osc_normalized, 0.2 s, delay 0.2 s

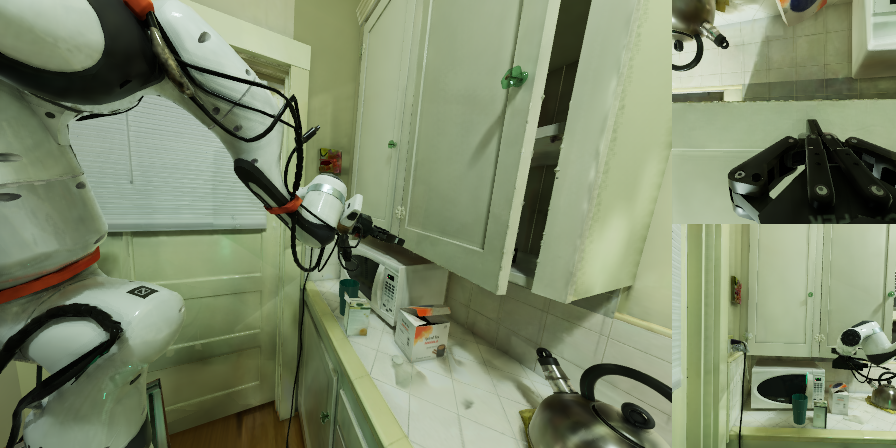R 626 -150 378, 74 -60 -32, 63 78 1, 0. Camera 59 -418 496, 71 69 -13, 70 -71 7

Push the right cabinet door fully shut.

[-0.078, -0.150, -0.005, 0.015, 0.012, -0.038, 1.00]
